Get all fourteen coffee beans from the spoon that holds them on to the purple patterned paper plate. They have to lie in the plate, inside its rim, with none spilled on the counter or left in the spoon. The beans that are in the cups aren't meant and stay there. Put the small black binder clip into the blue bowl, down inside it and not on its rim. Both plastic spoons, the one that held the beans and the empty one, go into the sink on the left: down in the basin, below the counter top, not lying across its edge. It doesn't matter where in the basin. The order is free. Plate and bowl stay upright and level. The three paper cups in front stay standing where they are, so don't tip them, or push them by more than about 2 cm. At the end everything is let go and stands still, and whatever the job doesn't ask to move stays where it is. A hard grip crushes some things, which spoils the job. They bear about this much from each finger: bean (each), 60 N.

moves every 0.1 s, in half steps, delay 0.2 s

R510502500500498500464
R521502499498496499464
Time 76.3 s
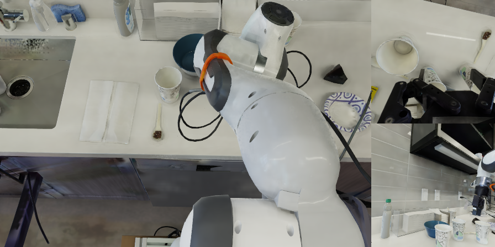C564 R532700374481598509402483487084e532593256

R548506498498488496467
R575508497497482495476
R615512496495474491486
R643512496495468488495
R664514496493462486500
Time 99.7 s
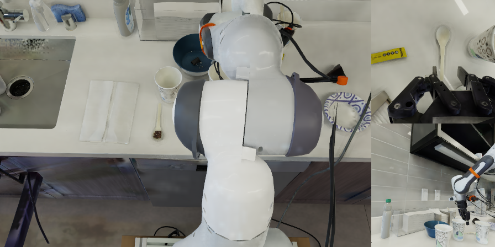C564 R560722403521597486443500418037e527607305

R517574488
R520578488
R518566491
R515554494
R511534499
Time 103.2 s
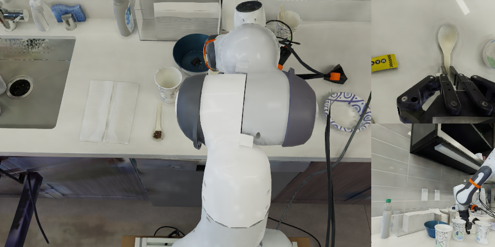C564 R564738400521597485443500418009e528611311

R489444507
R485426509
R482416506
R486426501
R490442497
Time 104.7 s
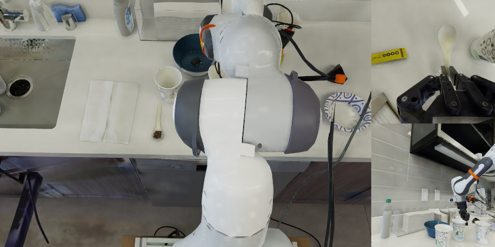C564 R561724403522596485443500418009e528608306

R498502496
hold
hold
hold
hold
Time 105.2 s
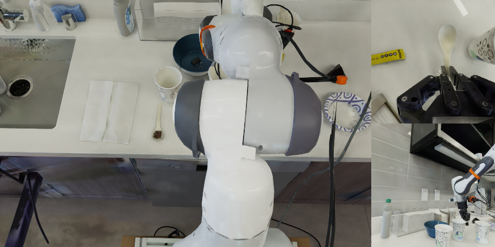C564 R561723402522596485442500418009e528607305

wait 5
R501490506502504501491
R501478508502506501491
R496446515500514500491
R493420521499522502491
R472396521497534500491
R452386523496540502491
R412404518497546503491
R383426513496550505491
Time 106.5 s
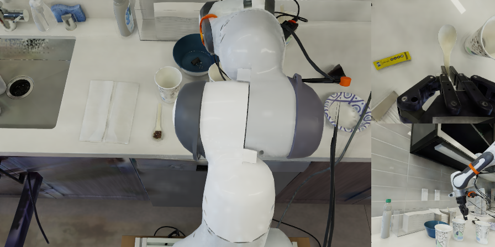C564 R560712404522596484433503425009e527606304

R348464502496552505491
R326490494495552503491
R313508488495552503491
R310516486493552505491
R312518485493552505491
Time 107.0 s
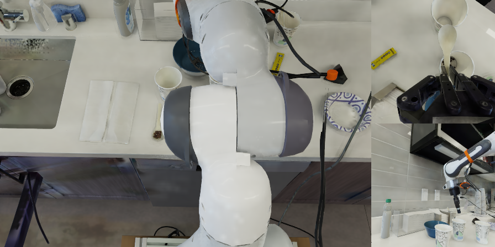C564 R537700405516597479414503450009e523606303

R314520487492552504491
R314520489492554504491
R313520491492554504491
R310520491492552504491
R310520491492552504491
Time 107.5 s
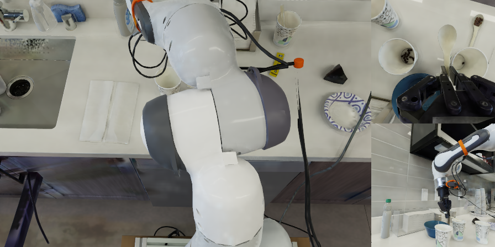C564 R501703401507597475402502480009e515607303

R310520491492552504491
R309520493492552504491
R309522496492552504491
R308524497492552504491
R305526500495552503491
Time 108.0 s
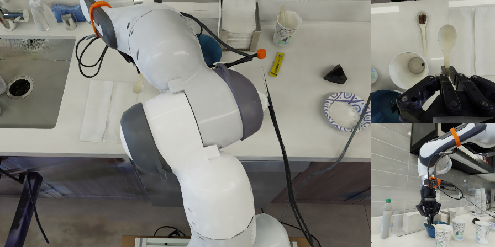C564 R465705397498596473401501513009e506610305

R303528503496552505491
R302528505496552505491
R300528504496552505491
R300528504496552505491
R297530504496552505491
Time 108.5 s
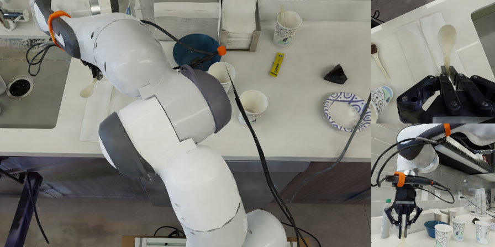C564 R431707393489596474410501544009e496617307

R300534504495552506491
R300538504495552506491
R316560504495554506491
R330578502495554506491
R355612500495556506491
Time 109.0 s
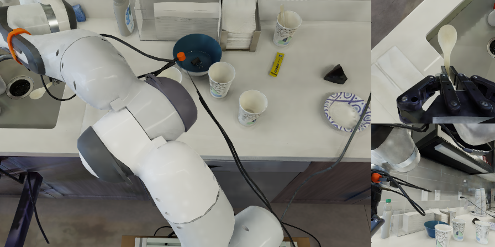C564 R396709390480596480430501571009e483628309

R376638499496558505491
R400666495496560505491
R417682494496560505491
R433686494496556505491
R445686491497552503491
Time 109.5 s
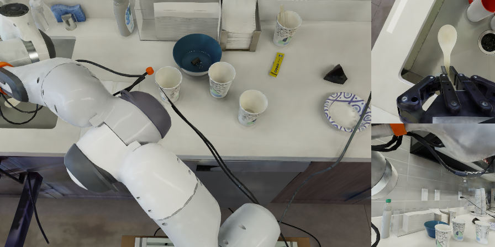C564 R372729388472595488460500592009e472642310

R458674494497544503491
R465662495499536502491
R474638500500524503491
R479620506499514504491
R482594509499508504491
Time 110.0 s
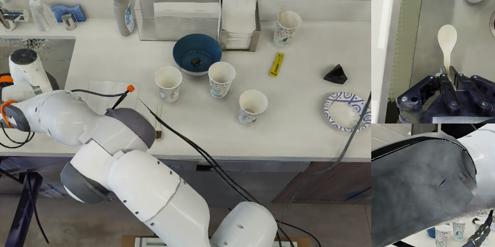C564 R364760385469595496488500599009e465657309

R485574511499504504491
R487552510
R488538508
R489528507
R492522506
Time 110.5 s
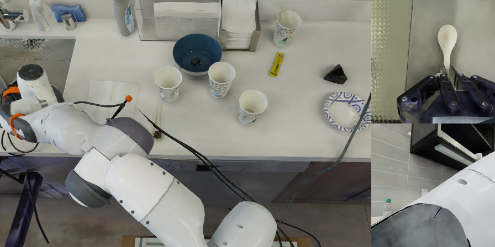C564 R363774385469595498492500600009e463668309

R493522505
R495522503
R495522503
R497522503
R499516502
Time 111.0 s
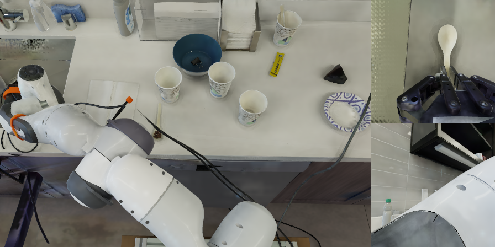C564 R362774385468595498493500600009e463670309

R499508502
R503508497
R505508497
R507508495
R508508494
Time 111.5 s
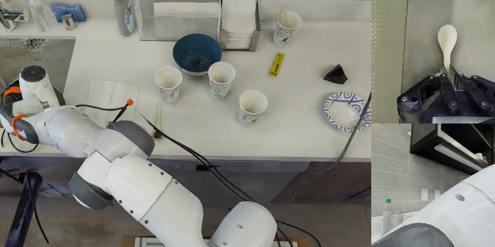C564 R361776386467594498494499600009e463673309

R508508494
R507508495
R507508495
R507508498
R507506498
R506506499
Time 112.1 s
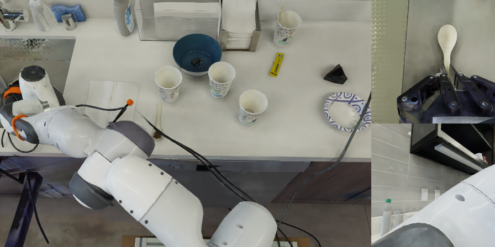C564 R361776386467594498493500600009e463673309

R506506499
R506506499498500499524
R506506499498500499524
R506506499500500500523
R504506501500500500514
R504506501500500500505
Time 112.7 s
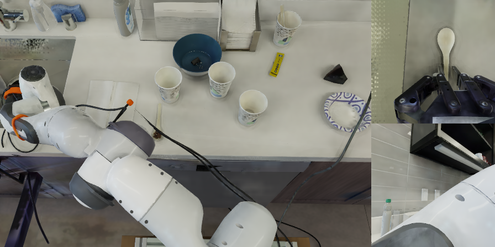C564 R361776386467594497493501600023e463673309

R504506501
R504506501
R504506501
R504506501
R504506501
R504506501
R504506501
R504506501
R504506501
R504506501
R507498501
R507492501
R513466500501496498500
R520442501501492496500
R535400498501484493500
R546360494499480492500
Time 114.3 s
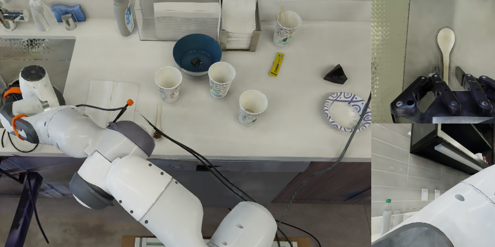C564 R362776386467595497492500600033e463672309

R564324488500472487500
R579304482500464484500
R597302476502458481500
R608310470502456481500
R627338465505454481500
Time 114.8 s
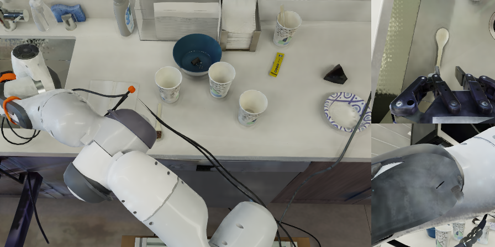C564 R368755389472596494477500597033e466657309

R641364461505452481500
R662400455506448484500
R678424450507444485500
R695448446507442488500
R705458441507440488500
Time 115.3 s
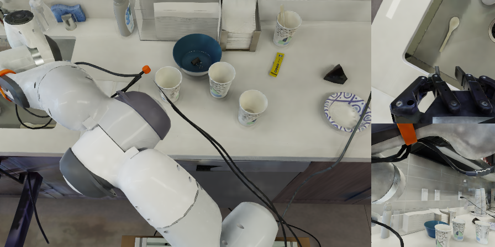C564 R388731388483598490449500586033e474634306

R706464439509440492500
R703466439512438495500
R700466440514438496500
R697466440515436497500
R696466441517436498500
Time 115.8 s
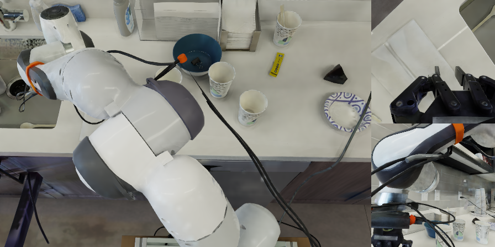C564 R422728384494599488421503561033e489616300

R693466442517436498500
R688468442518438500500
R681468444517438501500
R657470448516444503500
R635470453516452503500
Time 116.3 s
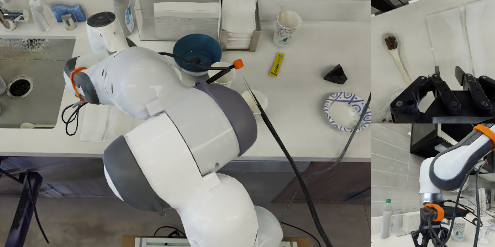C564 R458726379501600492404503528033e505603291

R596472460516462503500
R565476465513472503500
R534478474513480503500
R515480481512486502500
R506482487512490502500
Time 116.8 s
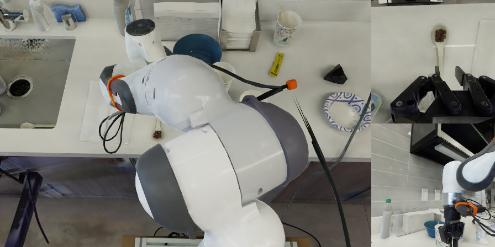C564 R479724374501600495400501505033e517597283

R503484490510494500500
R504484493510494500500
R504484493510494500500
R502484491510496500500
R500486490507498501500
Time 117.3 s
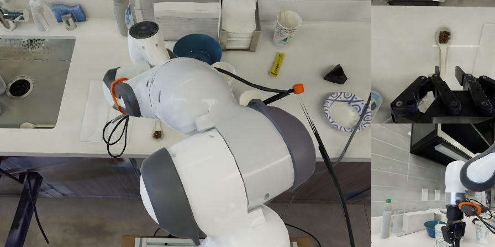C564 R481724373501600496400501501033e519596281

R496490492
R497494495
hold
R499504504
R499506504
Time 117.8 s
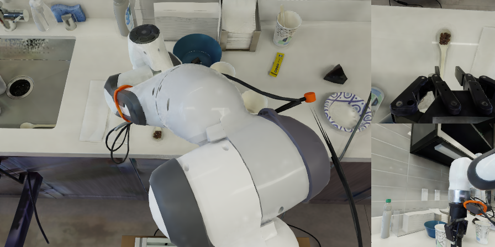C564 R481721372500600500400500499033e521595277

R501506506
R501506506
R501506506
R501506506
R499504507
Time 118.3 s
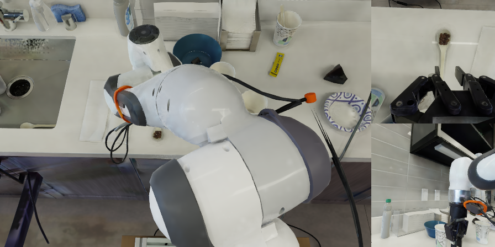C564 R481721371500600500400500500033e522595277

R498502506
R498500506
R498498506
R499496504
hold
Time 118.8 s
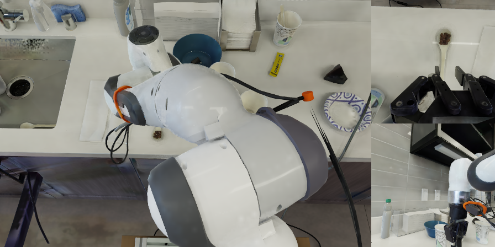C564 R481722372500600500400500500033e521595278

hold
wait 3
R500510497
R500518497
R500542497
R498562499
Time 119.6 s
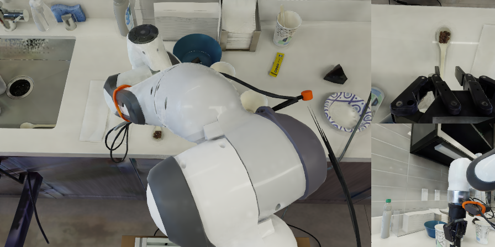C564 R481722372501600501400501500033e520596278

R497574500
R496582499
R495570496
R497556497
R497536497
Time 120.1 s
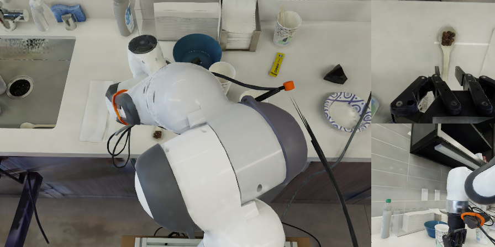C564 R481733373503600500400503500033e516597283

R498520499501500506500
R498508499501498506500
R498502499501498506500
R497500497502498507500
R497500497502498507500
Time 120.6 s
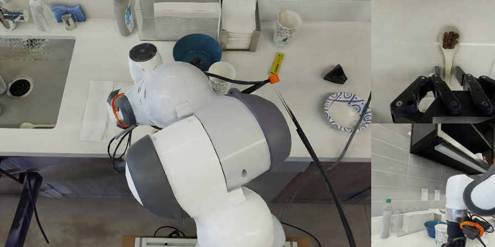C564 R481739372503600499400503501033e513599287

R497500497501498506500
hold
R501500496
hold
hold
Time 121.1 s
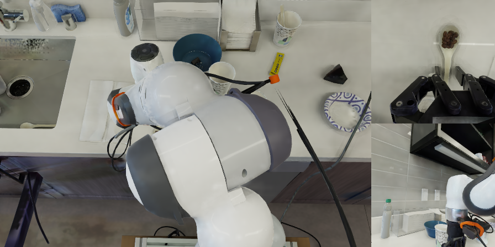C564 R480739373502600500400502501033e513599287

hold
hold
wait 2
R500496500502500501468
R501496498502500501468
R500498497500500500470
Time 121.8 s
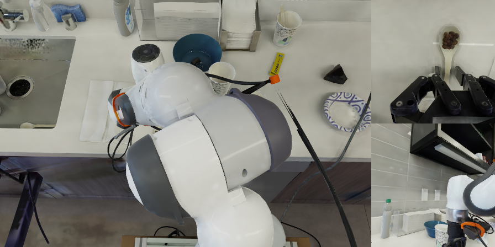C564 R480739372501600500400501501031e513599287

R501500498499500502480
R500500500500500500489
R500500500500500500491
R500500500500500500491
R500500500500500500491
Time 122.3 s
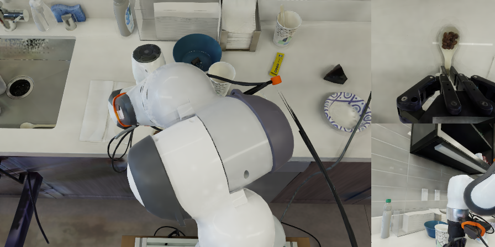C564 R481739372500600500400500501010e513599287

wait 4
R500498500
R500494500
R500482500
R500470500
R501450498
R504436495
R506432492
R509432495
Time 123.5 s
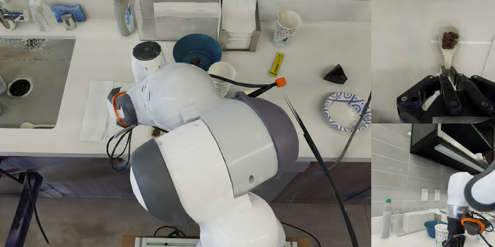C564 R480735373499600501400499501010e515598285

R511446496497502495491
R511460499495502493491
R510478500496502492491
R509490502496504492491
R509496502496504492491
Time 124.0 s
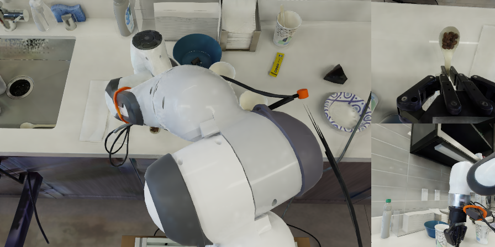C564 R479725372497600501400497499010e520596279

R509498502496504492491
R509498502496504492491
R509498502496504492491
R507498504498504493491
R503498505
R501500506
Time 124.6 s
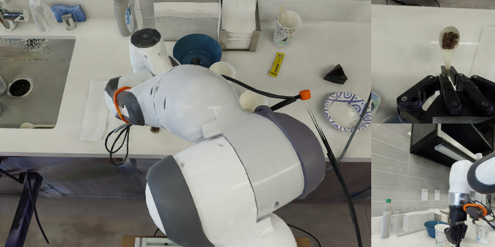C564 R480724372499600501400499500010e520595278

R499502504
R499504502
R499506502
R499506502
R499504502
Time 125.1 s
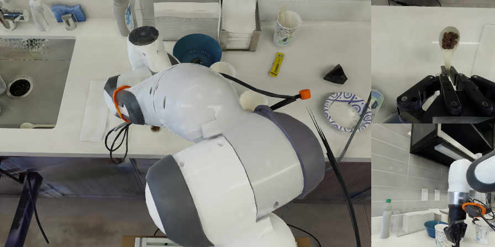C564 R481723372500600500400500501010e520595278

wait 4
R503496497
R506494492
R518488481
R530482470
R552472460
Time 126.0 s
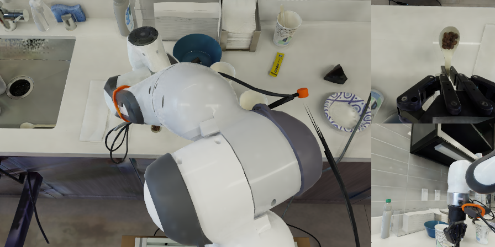C564 R481724372501600500400501501010e520596279

R566464451
R589456449
R604452449
R621450454
R628450458
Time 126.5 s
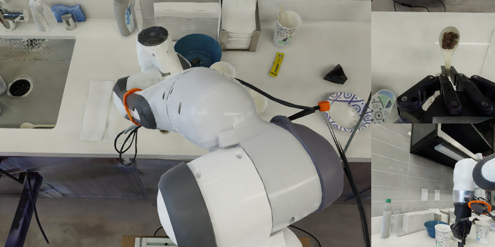C564 R490720369502600500400502502010e525594273

R635450471501496506491
R639454482501496506491
R640456496499496504491
R641460505499494504491
R639462514499494504491
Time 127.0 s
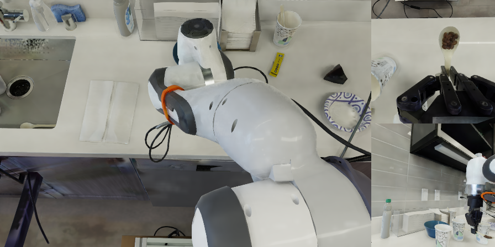C564 R514712368502600500400502504010e535593263

R638460521500494503491
R639464524499494502491
R640470525499494502491
R640482528499494502491
R642492532497494500491
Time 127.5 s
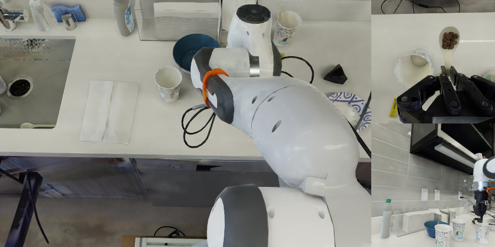C564 R541705371501600501400501505010e539594260

R639504532497494500491
R637512535496494502491
R636524537497494503491
R637532541497496503491
R639540542
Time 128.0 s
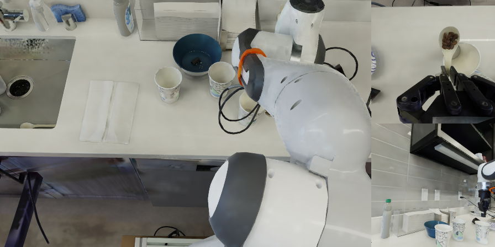C564 R569704376502600501400502504010e539594268

R644544546
R647548548
R648550550
R651552549
R651552549
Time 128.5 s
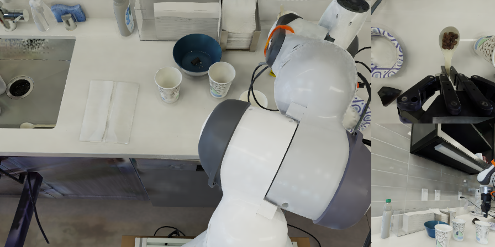C564 R594710381500600500400500504010e536598286

R642550547
R634548545500494503491
R616542544500494503491
R603538541502494504491
R586530537503494505491
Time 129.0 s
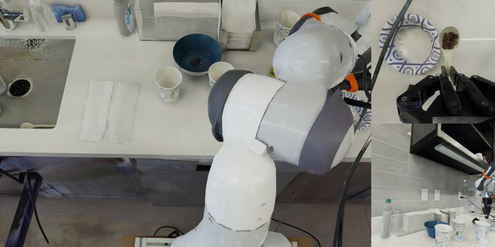C564 R621718386502600499400502504010e540609307

R570524534503496505491
R552518528503496505491
R536512525503496505491
R522508521505496507491
R510504516505496507491
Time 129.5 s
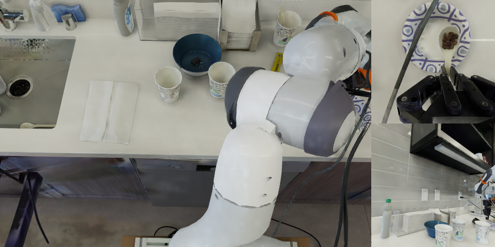C564 R635722390503600497400503504010e547619316

R504502514506496508491
R501502511508496506491
R502502510508496506491
R502502507506496505491
R503502505506496505491
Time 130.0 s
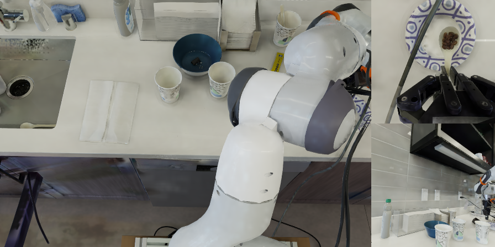C564 R637723392503600497400503503010e549621317

R502502504
hold
hold
hold
hold
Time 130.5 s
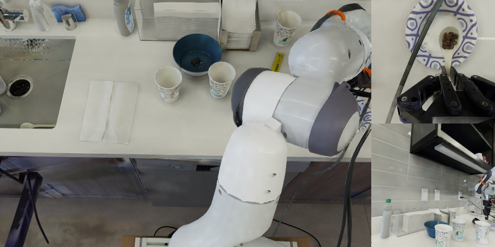C564 R637723392500600500400500501010e550622317

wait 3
R501502498501504496491
R503504497505504494491
R505510497513510485491
R508514496522514477491
R502518491528520469491
R494516485534526466491
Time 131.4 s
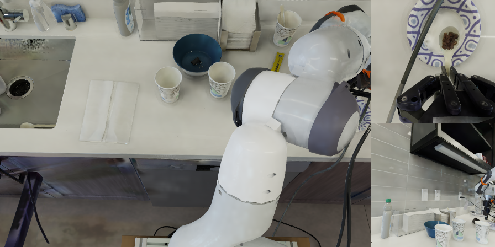C564 R639724394504600503400504502010e549621317

R489508478535528464491
R488504474535530464491
R489496470534530466491
R490492468534530466491
R491486470531530466491
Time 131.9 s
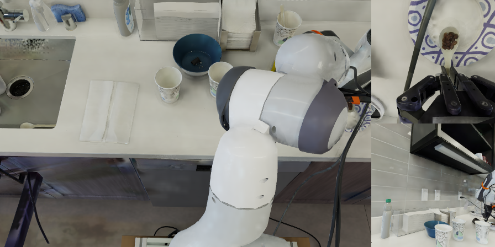C564 R642729395528594520405524519010e543618316

R493484471528530469491
R493480474527528470491
R496478476524526471491
R502478478523526469491
R505480478520528470491
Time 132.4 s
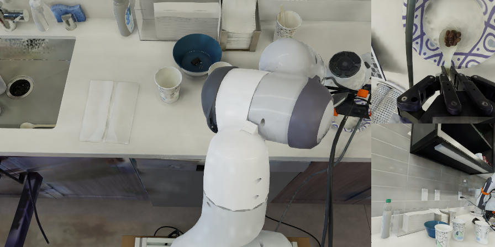C564 R642728393550581530416537540010e537617317

R505480481521528468491
R507478482520528467491
R507476482521530465491
R507474482522532464491
R506470484522532461491
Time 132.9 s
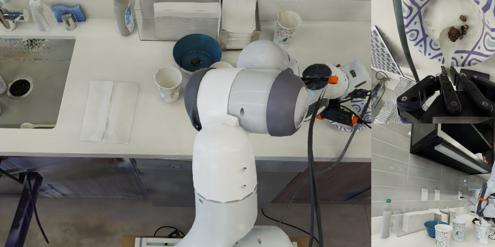C564 R642726391566569529430543558010e529622322

R506466487523532459491
R508464494520530460491
R500500500500500500491
R500500500500500500491
R494500508
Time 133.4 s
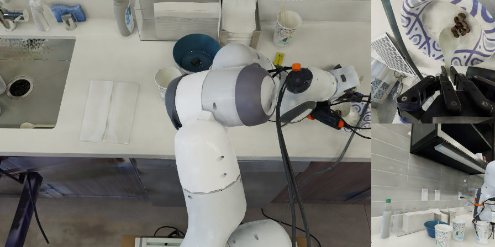C564 R643725388575561525442543569010e520630327

R496500502
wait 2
R497496500
R497494500
R497484500
R497476500500496500491
R497466500504496498491
R496456499510494498491
